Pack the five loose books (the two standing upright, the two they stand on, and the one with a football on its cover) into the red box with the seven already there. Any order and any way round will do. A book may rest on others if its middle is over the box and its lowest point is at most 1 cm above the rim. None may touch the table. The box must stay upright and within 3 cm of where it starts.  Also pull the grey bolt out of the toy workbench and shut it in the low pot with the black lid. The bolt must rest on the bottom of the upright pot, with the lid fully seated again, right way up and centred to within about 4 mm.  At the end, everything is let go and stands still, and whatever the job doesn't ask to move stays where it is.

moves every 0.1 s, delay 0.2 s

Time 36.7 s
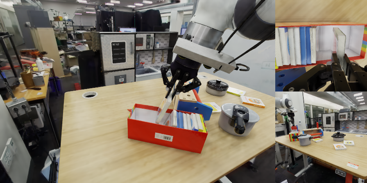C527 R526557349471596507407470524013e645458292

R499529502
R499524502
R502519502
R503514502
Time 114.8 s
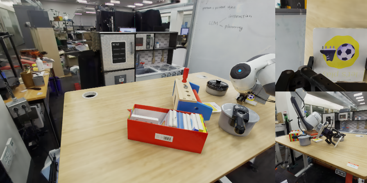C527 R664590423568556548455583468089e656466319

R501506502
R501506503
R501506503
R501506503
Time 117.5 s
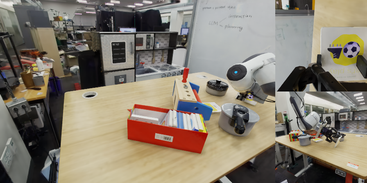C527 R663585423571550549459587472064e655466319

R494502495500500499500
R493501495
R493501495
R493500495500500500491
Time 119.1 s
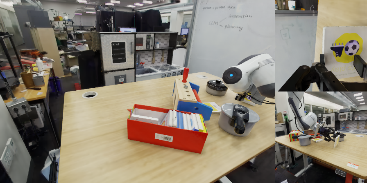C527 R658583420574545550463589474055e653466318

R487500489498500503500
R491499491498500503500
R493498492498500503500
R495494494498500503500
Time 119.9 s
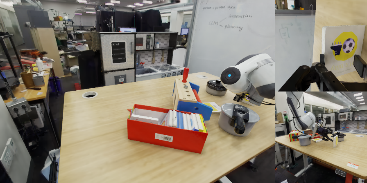C527 R655583418573546550462589474055e652465317

R499457498
R498451497494499507505
R498448496490499514505
R500456497486498519500
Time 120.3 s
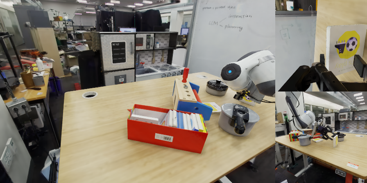C527 R654579417573547549461588474056e653464314

R504464500486497521500
R506474501486497521500
R506482501486497521500
R505487502486497522500
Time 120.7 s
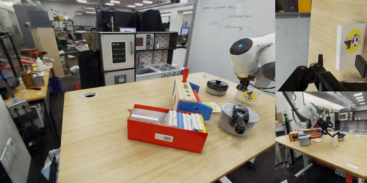C527 R653571417564565541445576465060e658459305

R504488504486496522500
R504487507487496522500
R504485510488495522500
R503484511488495522500
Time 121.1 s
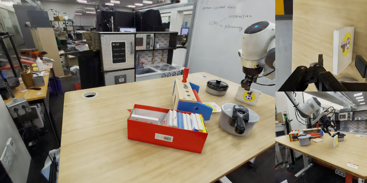C527 R655572415548583528430555455060e661458301

R502483512489495522500
R502484514489496522500
R502486515489496522500
R502490514488496522500
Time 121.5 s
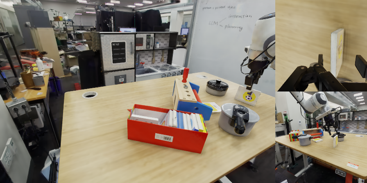C527 R656573415528595514420531448060e663458302

R501492515488496522500
R500491515493496516500
R499489515497495510500
R498487513500495506500
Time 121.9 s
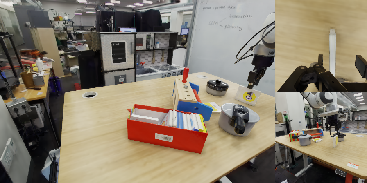C527 R657574415507600501416506447060e665459305

R496485511501496504500
R498483510502496503500
R498483510502496502500
R499485508502497502500
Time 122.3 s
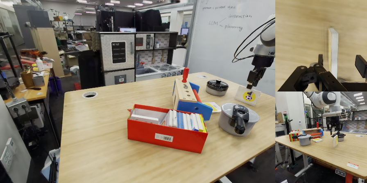C527 R657575416502600498416500446060e666460309

R501490505
R502494501
R503498499
R502499497
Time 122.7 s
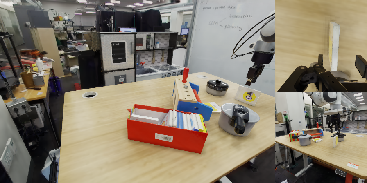C527 R656571419500600499417500443060e666460309

R501500497
R500500497
R500500497
R500500497
R500500497
R500501498
hold
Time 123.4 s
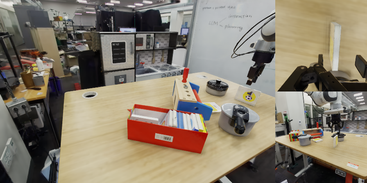C527 R657570419500600499418500443060e666460308

hold
hold
hold
hold
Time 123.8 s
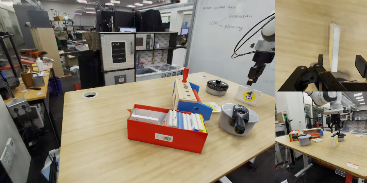C527 R657571418500600499418499443060e666460308

R501510500501500500490
R503519500501499499490
R503525500501499499493
R503527502
R503525505
R503522507
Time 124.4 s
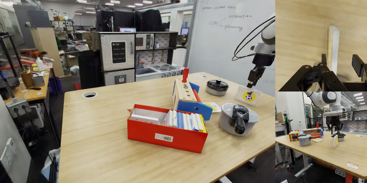C527 R657574417500600499418499443050e666460308

R503516508501499499486
R503510508502499499486
R503507508502499499489
R502505507
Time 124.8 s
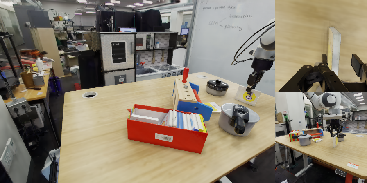C527 R657579416500600499418499443043e666460310

R502505507
R502505507
R502505506
R502504505
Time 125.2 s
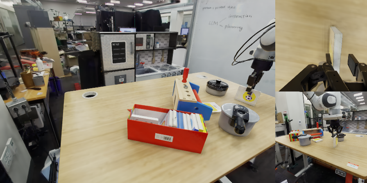C527 R657579417499600500418500443036e666460310

R501503503
R500501503
R499499502
R499498502500500500464
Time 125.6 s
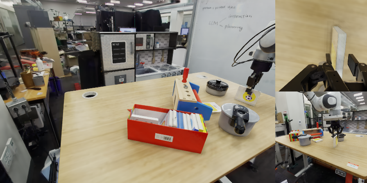C527 R658581418500600501418501443036e666461311

R499498502500500500464
R500498501499500500467
R500499500499500500477
R500500500499500500486
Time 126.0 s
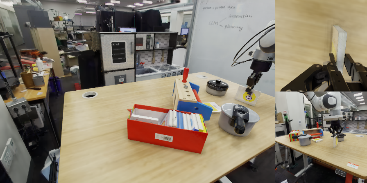C527 R657581418500600501418501442019e666461311

R500500499499500500487
R500500498499500500487
R500500498499500500487
hold
hold
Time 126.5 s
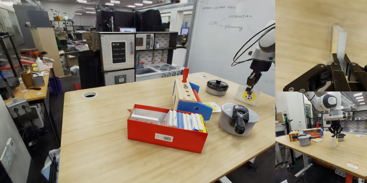C527 R658581419500600501418501443013e666461312

hold
hold
R500496499
R500492499
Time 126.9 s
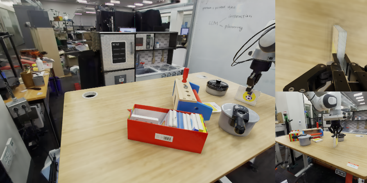C527 R658581418500600501418501443013e666461312

R500484500
R500476501
R500466500
R500459499
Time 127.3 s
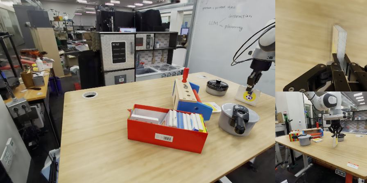C527 R658579418501600499418500442013e666461311

R500455498
R500454497
R499466496
R499479496
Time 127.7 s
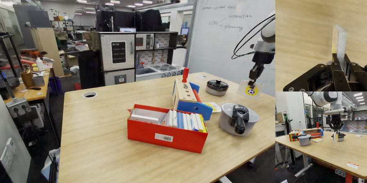C527 R658570419501600499418500443013e666460309

R498490496
R498496497
R498497498
R498497498
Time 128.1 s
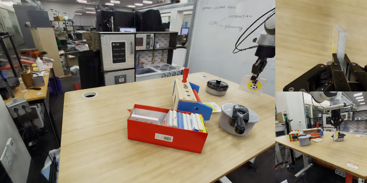C527 R658564419502600500418501443013e666459306

R498497498
R498497498
R499498497
R500499497
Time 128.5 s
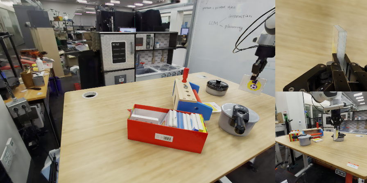C527 R658563419501600500418501442013e666459305

R500501497
hold
hold
hold
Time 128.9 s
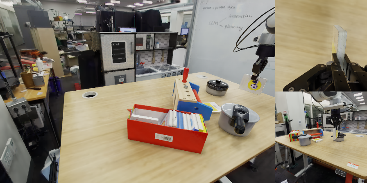C527 R658563418500600500418500442013e666458304

hold
R500500502
R500500502
R500500502
R500500502
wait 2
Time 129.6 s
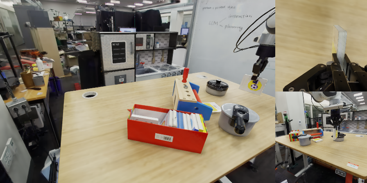C527 R658563418500600500418500442013e666458304

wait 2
R492489497500498500490
R485478494500497499490
R474473489500495499490
R466470484500495499490
R462473480499494499490
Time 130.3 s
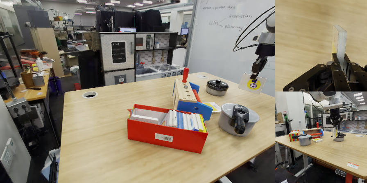C527 R655561418500600501419501441013e666458303

R460478478499495499490
R459483477499496498490
R460486476499496498490
R460488475499497498490
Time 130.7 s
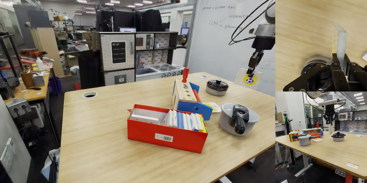C527 R644553414500600503424502435013e664456298

R460488475499497498490
R460489475499498498490
R460489476499498498490
R460489476499498498490
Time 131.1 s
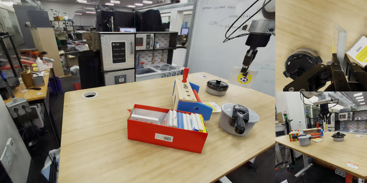C527 R631550409501600504429504430013e661456293

R460490476499497498490
R460490477499497498490
R460491477499498498490
R460491478499498498490
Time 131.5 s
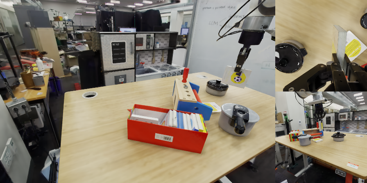C527 R617547403502600505434505425013e660455290

R460490479500498498490
R460490480500498498490
R459489480500497498490
R459489481500497498490
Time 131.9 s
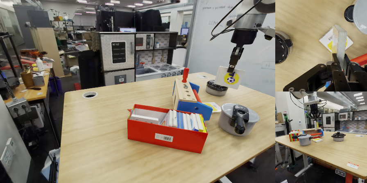C527 R605546396502600506438506422013e658455288

R459489482500497498490
R459489483500498497490
R459490485500498497490
R458491486500497497490
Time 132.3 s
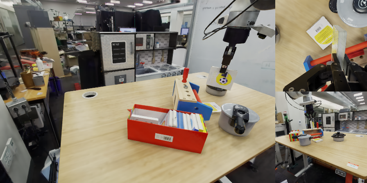C527 R592544389502600507443507418013e656455287

R458493488500497497490
R457495489500497497490
R457496489499497497490
R456496489499497497490
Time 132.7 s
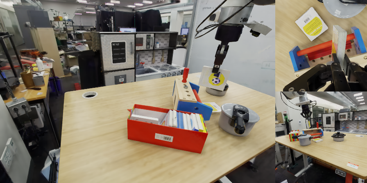C527 R579542383502600508448508415013e655455287

R455496489500498497490
R455496490500498497490
R454496489500498497490
R454496490500497497490
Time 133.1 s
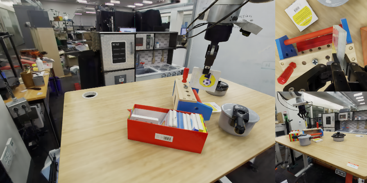C527 R566542377502600509454509412013e652456291

R454497490500497498490
R454498490500498498490
R454499490500498498490
R454500490500498498490
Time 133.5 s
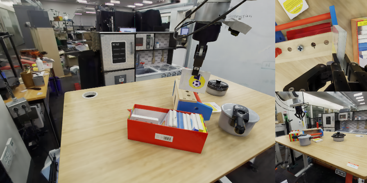C527 R553542371502599511460511409013e649458296

R453501491500498498490
R453502491500498497490
R453503491500498497490
R452505491500498498490
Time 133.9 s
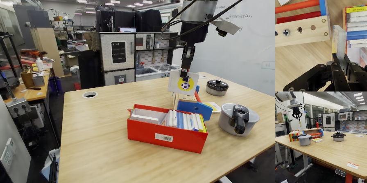C527 R540542366502599512465512407013e645461302

R452507491500499498490
R466506497
R469507499500501498490
R472508500501501498490
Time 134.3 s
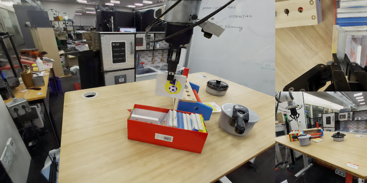C527 R528543360502599513471513405013e638466308

R473508500501501498490
R479507501501502497490
R483509502501502497490
R486510504501502498490
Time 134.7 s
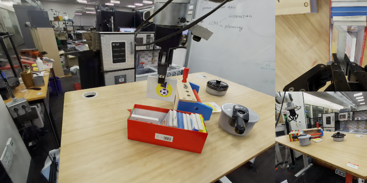C527 R520545357501599513475513404013e633469311

R488511505501503498490
R490510505501503498490
R490510505502503498490
R490510505502503498490
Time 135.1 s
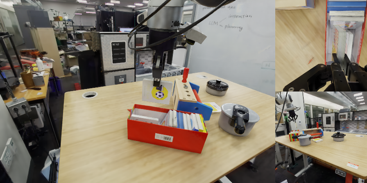C527 R516547356501599512477512404013e630472313

R490510504502503498490
R490509505502503498490
R492507506502503498490
R494505507502504498490
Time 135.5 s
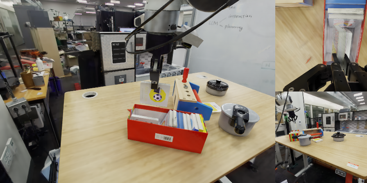C527 R514549355501599512478512403013e629473314

R496504508502504498490
R497504509502504498490
R498504508502504498490
R498504508502504498490
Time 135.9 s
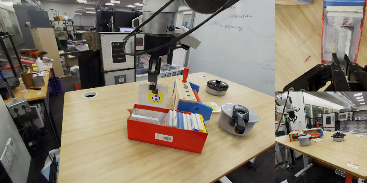C527 R513549355501599512479512403013e628474314

R499504506502504498490
R499503505501503498490
R499501503
hold
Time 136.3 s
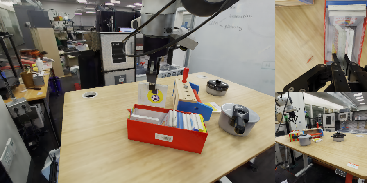C527 R513550356503599514476514404013e627475315

hold
hold
hold
hold
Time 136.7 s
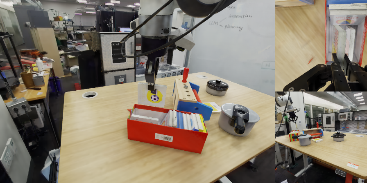C527 R512550357504599514475514404013e625476315

R502500499
R502500499
R502500499
R502500499
R501505498500498500490
R500509497
R499518497
R497526498
R494532500
R493536502
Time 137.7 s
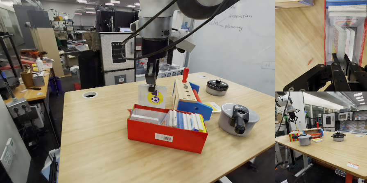C527 R513552356505599513476514404013e625477315

R492538502
R491538502
R491537501
R491536501
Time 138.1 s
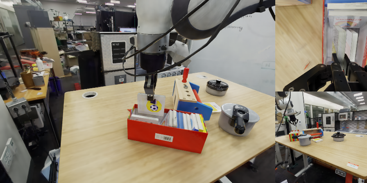C527 R512562356505599513477514404013e624479317

R491533499
R491530498
R493521498
R493515494
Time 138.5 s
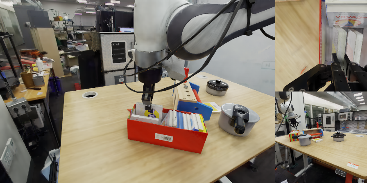C527 R511572356505599513477514404013e622482319

R493510491
R494507492
R494506490
R494507491
